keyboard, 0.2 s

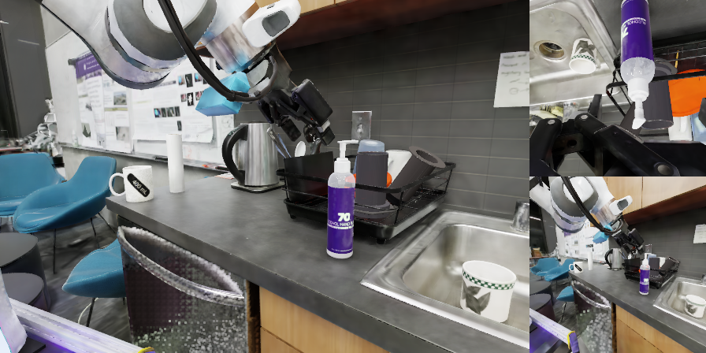R 78 40 495, 57 76 30, -46 0 89, 88. Camera 256, 0 19 98, 100 2 0

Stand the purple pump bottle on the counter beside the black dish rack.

esc
